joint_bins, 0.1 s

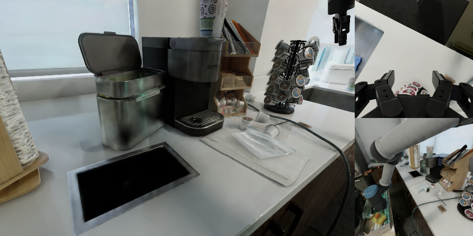R joints -228 -56 39 -75 -110 105, 521 -504 341, -23 -26 -94, -46 88 -13, 62. Camera 271 471 320, 74 -53 -41, -57 -82 4

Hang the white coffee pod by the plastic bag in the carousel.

128 128 128 128 128 128 187
